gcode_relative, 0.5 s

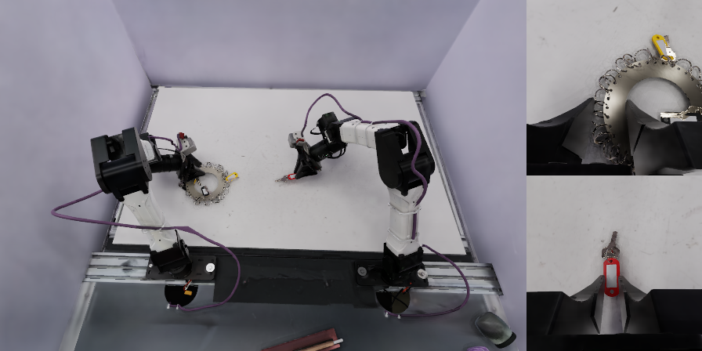R 324 -42 39, -23 80 -56, 97 17 -16, 20. L 350 302 22, 40 -80 -45, -89 -46 4, 45. Camera -186 41 880, 51 3 -86, 3 -100 -2

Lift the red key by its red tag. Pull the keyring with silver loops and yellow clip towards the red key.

T1 G91 G1 X-6.6 Y-24.3 Z2.3 A-3.0 B8.0 C-7.5 S8.2
T2 G91 G1 X0.6 Y-50.4 Z0.3 A-0.1 B0.1 C-0.7 S39.7
